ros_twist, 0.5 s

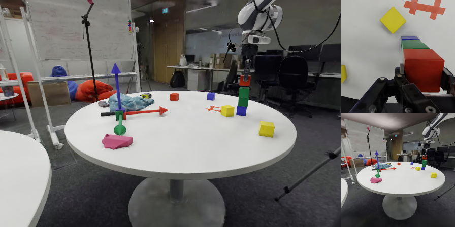R 633 -234 198, 0 0 -100, 42 -91 0, 51. Camera 236 660 308, 70 -64 -32, -67 -74 0

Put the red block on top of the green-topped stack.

twist: {linear: {x: -0.003, y: -0.011, z: -0.027}, angular: {x: 0.00, y: 0.00, z: 0.08}}
gripper: {position: 0.011}
